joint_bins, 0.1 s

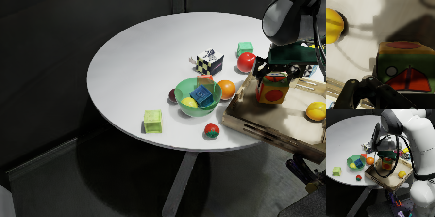R joints 23 27 -20 -134 24 158 20, 504 -9 67, -1 -1 -100, 60 80 -1, 80. Camera 137 531 561, 65 -26 -71, -44 -90 -8

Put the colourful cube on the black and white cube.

131 122 123 136 118 115 132 115
